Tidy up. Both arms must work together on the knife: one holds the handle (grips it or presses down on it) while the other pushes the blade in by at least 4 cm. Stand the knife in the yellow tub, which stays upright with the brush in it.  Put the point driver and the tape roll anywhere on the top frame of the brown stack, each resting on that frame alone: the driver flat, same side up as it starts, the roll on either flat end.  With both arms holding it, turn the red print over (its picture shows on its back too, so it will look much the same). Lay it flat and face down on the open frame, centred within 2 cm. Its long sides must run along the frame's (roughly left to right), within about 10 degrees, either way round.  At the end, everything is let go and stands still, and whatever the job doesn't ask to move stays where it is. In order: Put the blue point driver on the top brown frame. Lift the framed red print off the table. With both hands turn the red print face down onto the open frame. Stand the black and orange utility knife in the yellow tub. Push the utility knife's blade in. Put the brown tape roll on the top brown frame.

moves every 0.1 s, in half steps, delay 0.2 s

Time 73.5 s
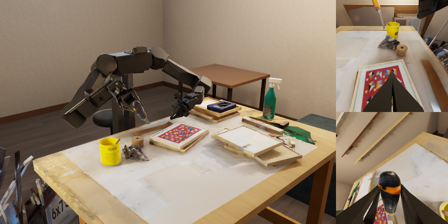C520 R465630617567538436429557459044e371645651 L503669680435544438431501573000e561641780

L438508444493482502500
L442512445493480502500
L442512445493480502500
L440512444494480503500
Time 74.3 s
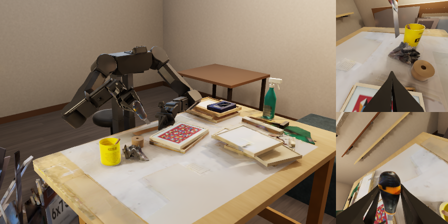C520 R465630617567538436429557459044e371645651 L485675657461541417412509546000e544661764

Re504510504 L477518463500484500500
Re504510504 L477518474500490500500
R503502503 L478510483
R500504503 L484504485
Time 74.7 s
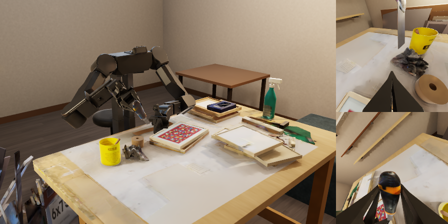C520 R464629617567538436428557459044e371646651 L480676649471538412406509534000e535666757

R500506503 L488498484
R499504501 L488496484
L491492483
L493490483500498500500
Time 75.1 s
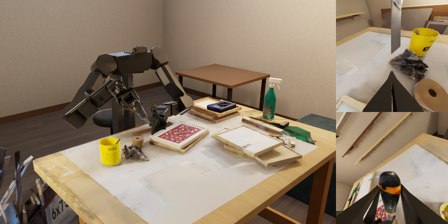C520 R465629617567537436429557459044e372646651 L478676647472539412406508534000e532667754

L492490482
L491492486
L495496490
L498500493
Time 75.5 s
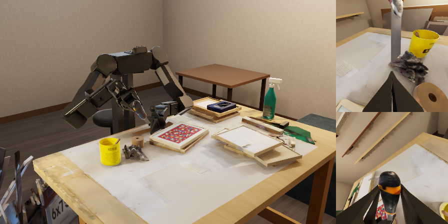C520 R465630617567538436429557459044e371646651 L477675645472539412406508534000e531667752

L500500494
L500502494
L498500496
L497500497
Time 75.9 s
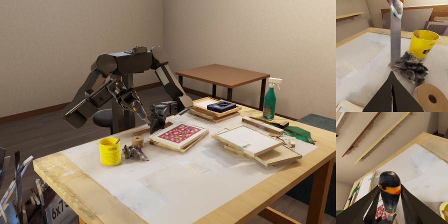C520 R465630617567538436429557459044e371646651 L477675644472539412406508534000e531667752

hold
hold
hold
L497496497
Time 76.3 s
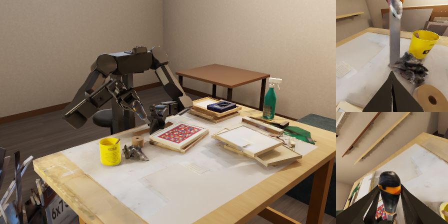C520 R465630617567538436429557459044e371646651 L476675644472539412406508533000e530667751

L493492496
L490488493
L490486493
L492482488
L491478483
L492474479
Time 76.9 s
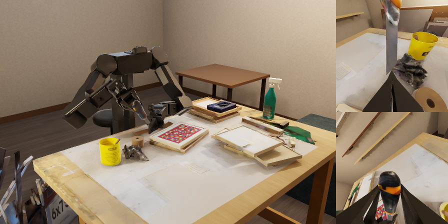C520 R465630617567538436429557459044e371646651 L475673643472539412406508533000e529666750

L493472478
L495470476
R504506504 L489464474
R505504507 L486458474
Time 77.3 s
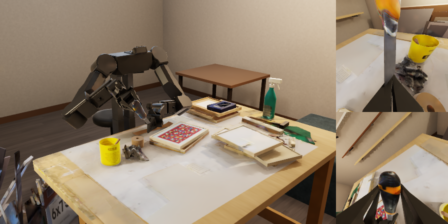C520 R464629616566537435429557460044e371646651 L473670640473541413406509533000e528664745

R505504507 L486458474
R505504507 L489460477
R504504504 L489462477
R504502504 L490466481
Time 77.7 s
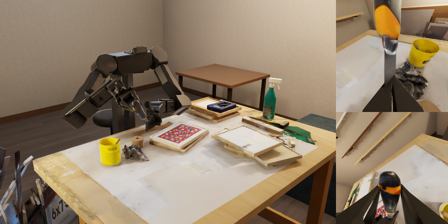C520 R464629616566537435429557460044e371646651 L471666636473541413406509533000e527662741

R502502504 L492468482
L495474488
L498480493e505484488
L500484497e507488493
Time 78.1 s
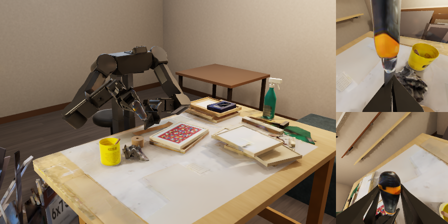C520 R464629616566538435428557460044e371646651 L470663633473541413406509533000e526660737

L500484497
L501488499
L501486499
L501486499
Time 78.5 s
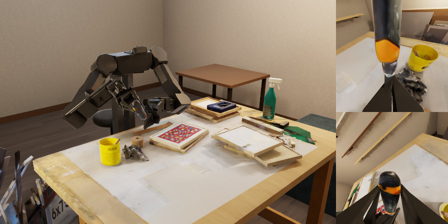C520 R464629616567537435429557460044e371646651 L470662632473541413406508533000e526659737

L501488499
L501490499
L501490499
L506506511
L511522526
R490502496496502504490 L504542547504500498540
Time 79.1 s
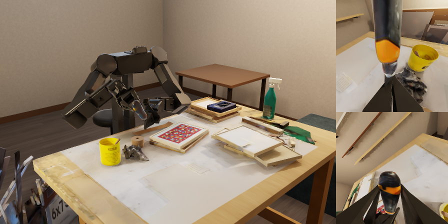C520 R464629617567537435429557459044e371646651 L470662632473540413406508533000e526659737

R478502488490506508490 L497560560513500498540
R469496483490508508490 L485570562517502499540
R449486473482514511490 L471566562521504497540
R439484469477518514490 L462560563524504497540
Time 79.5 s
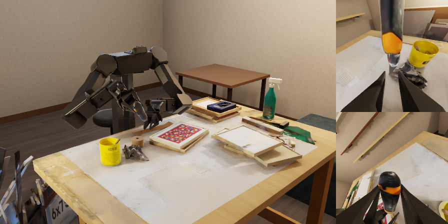C520 R465632618567539437428555458044e370646651 L472666638474542413406508532035e528661742

R438490474478516515490 L454554563524504497536
R439488475478514515490 L452558565527504497520
R436486475477516517490 L451558563525504499508
R439486475478516515490e460472512 L452552559523504499500
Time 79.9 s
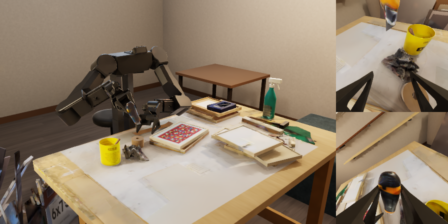C520 R456631615558537427420544458044e363641652 L468675648475556421406505533086e527665745

R433486472474516517490e456472516 L455548556523506499500
R431490472474518517490 L459538546517506499500
R438480474479516514490 L465526533510504501500
R451476477482512511490 L473518524507502501500
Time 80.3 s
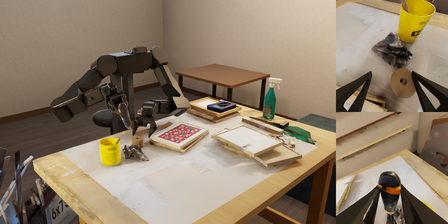C520 R446633612548532418413529460044e356637655 L462684657476568430406502534090e525668746

R455480481481512510490 L480512517
R452478478481512510490 L482510514
R461478481483510509490 L485512514
R465476482485510508490 L485512514
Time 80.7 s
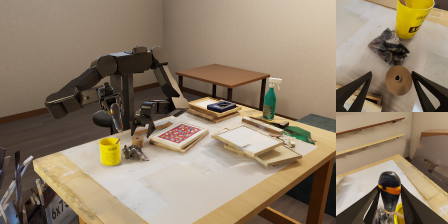C520 R438633610540528413408518464044e351632657 L460685658476570432406501534090e524668746

R469474483485508505490e483492509 L485512514
R471482485488508505490e485496511 L488510511
R471484482490508502490 L492504506
R472476480488508505490 L497500503
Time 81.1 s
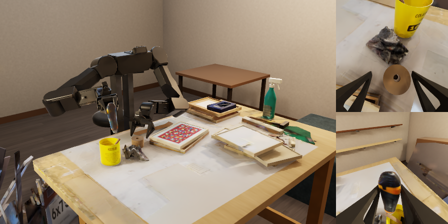C520 R434632609536525410407511466044e348630658 L459686659476570433406501535090e523669746

R471478482488510505490
R476476481489508503490
R484484485493506502490
R485484487493506502490
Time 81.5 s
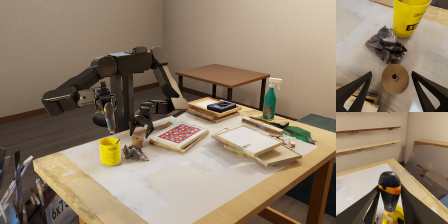C520 R431631608534522408406509467044e346630659 L459686660475570433406501535090e523669747

R486482485493504502490
R486480485493504502490
R484482485493506502490
R488482486494504500490
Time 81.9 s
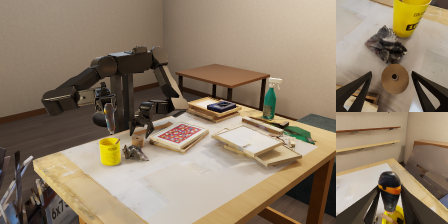C520 R431632608534522408406508467044e346630659 L459686660475570433406501535090e523669747

R492486490
R494492495
hold
hold
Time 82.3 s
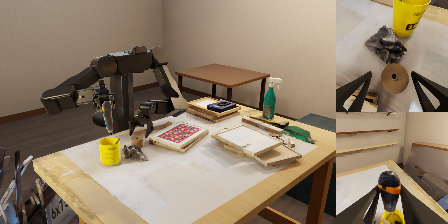C520 R430629607532519407405507469044e345628660 L459686660475570434406500535090e523669747

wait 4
R500516500 L492518506
R500534500 L486536512
R499552501506502500490 L489548512
R502558504507500498490 L503548503
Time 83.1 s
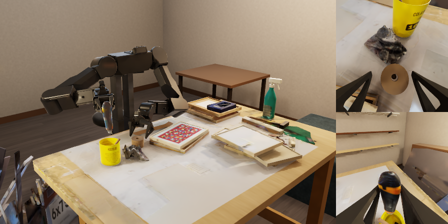C520 R429630606532518407405506469044e345629660 L457688661475570433407501536090e522670747

R504556504507500498490 L514542496
R500560503507500498490 L517542499
R503560503507500498490e503550524 L516534501
R500570503511502499490 L517528499
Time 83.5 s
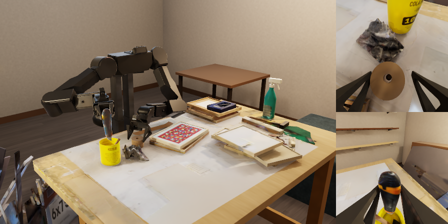C520 R429639606532519407405505469044e344634663 L455693662473569433407500537090e520672749

R503560500507502498490 L515520498
R501558499506502500490 L514518499
R503558500507500498490 L514516499
R503558503510500498490 L514516499
